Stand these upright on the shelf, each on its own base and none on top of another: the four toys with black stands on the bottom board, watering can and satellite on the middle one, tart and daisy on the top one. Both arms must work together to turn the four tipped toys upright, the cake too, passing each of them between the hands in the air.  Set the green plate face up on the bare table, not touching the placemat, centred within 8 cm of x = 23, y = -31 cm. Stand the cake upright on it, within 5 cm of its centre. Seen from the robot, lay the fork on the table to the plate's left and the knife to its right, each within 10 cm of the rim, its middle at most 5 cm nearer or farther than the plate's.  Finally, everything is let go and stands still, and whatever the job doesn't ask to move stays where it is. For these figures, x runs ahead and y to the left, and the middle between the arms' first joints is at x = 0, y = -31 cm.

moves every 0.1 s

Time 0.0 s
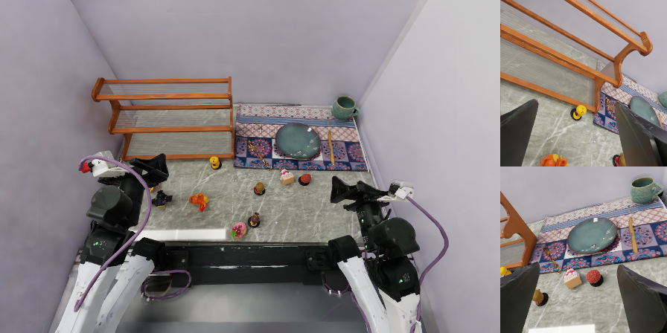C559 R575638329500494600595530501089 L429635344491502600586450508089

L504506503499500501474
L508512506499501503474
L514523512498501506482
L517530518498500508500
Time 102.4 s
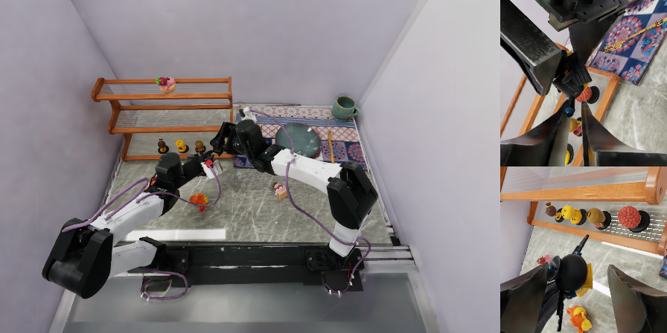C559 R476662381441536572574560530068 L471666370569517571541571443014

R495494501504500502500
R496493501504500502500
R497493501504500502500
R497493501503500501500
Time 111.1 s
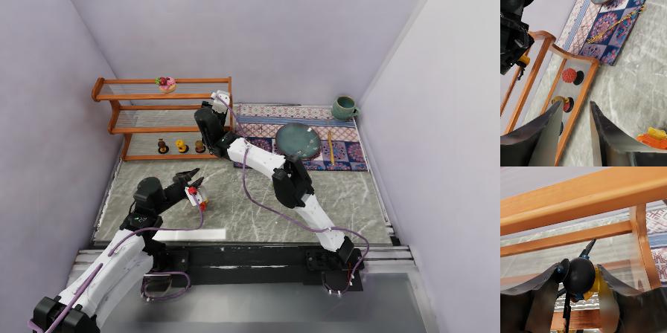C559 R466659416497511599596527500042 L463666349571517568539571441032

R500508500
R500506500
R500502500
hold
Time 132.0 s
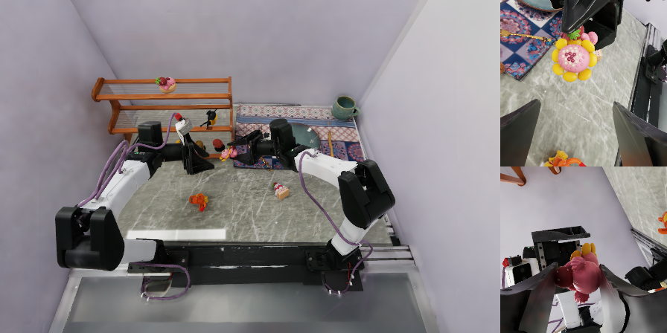C559 R488661370412537530515581444048 L472659360593523528536455418083

R539480495477500506490 L521473511502484486500
R540480495476500506490 L521472513502482485500
R540479495476500506490 L520471514502481485500
R538478495476499506490 L518472513502481485500
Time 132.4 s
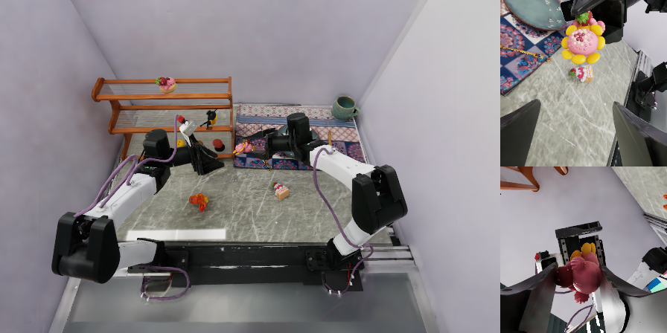C559 R501656372412538527509570429048 L479656359591514538539448424083

R538475497477500506490 L518472513502481484500
R538470498477499507490 L517471513502480483500
R537468497479499507490 L516472512502480484500
R538467496478499508490 L515471512502479483500
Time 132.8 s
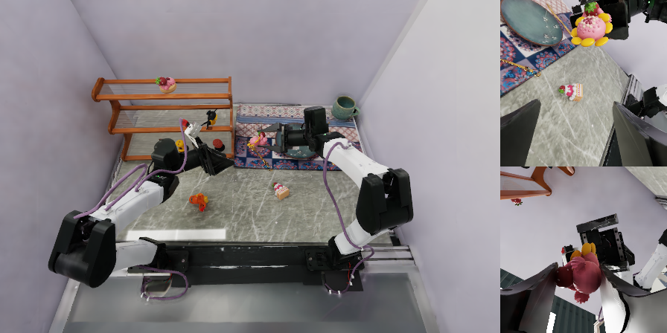C559 R513650375411539523503556417048 L487654359588506548541440432083

R538469495477499508490 L514469513502478482500
R536471493477499508490 L513471513502479483500
R533473493479499507490 L515470513501477481500
R529478492480498507490 L517469513501474479500
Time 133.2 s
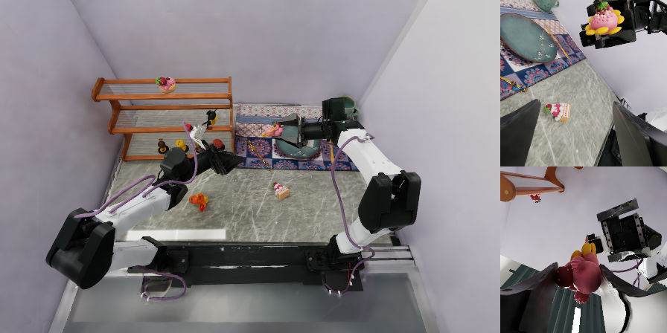C559 R525642376410539521497544410048 L494649359581496559542433438083

R518487491484497506490 L519472513499472477500
R508496492487497506490 L518474515497471476500
R501502492489496505490 L515475517496470475500
R500502494491497505490 L513472518497469474500
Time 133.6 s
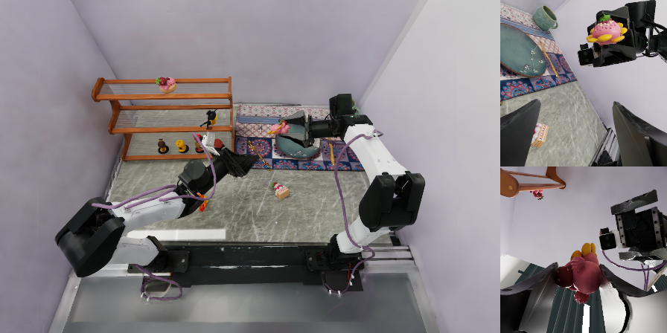C559 R528639375410539519497538407048 L505649358568489573541423450083

R500502496492497504490 L513466517498469472500
R500501497493497504490 L511459517499470472500
R500500498494498504490 L502457516501474475500
R500497499497499503490 L498460515501476477500
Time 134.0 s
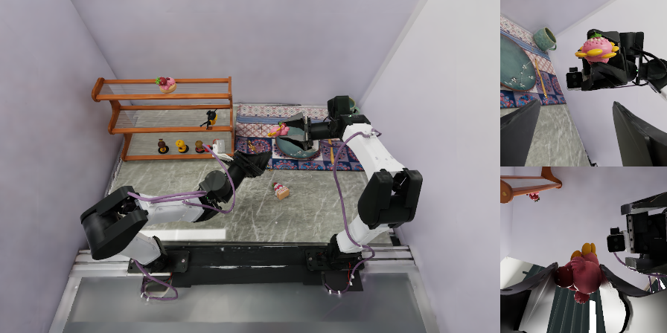C559 R528641374408538514498532405048 L513646359552484584537416460083

R501494500 L496467513500479480500
R501495500 L500472511500482482500
R501496501 L502477507500485485500
R501498501 L500478506500487486500
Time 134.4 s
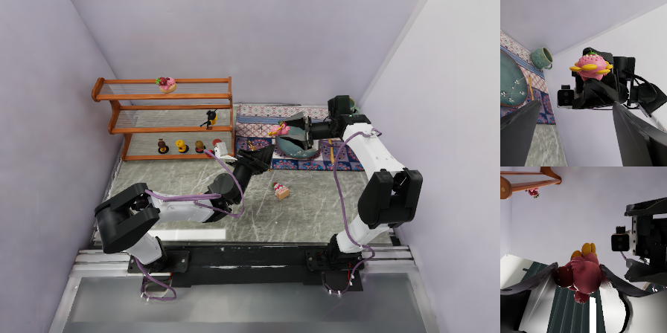C559 R528640374408536514498531405048 L515642361536479591532411466083

L499479506500488487500
L500480505500489488500
L502481504499489488500
L501484504499491490500
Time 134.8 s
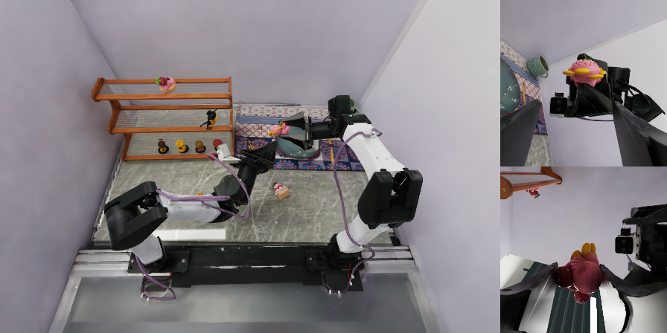C559 R528640374408536514498531405048 L516639361528477593528409469083

L499486504500493491500
L496488504500494493500
L496488504501495494500
L497488503501496495500
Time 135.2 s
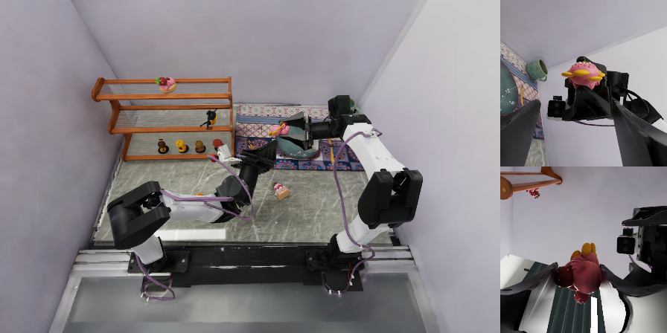C559 R528640374408536514498531405048 L516639362525477594527408471083

L498488502501496495500
L499490502501497496500
L499495501500498497500
hold
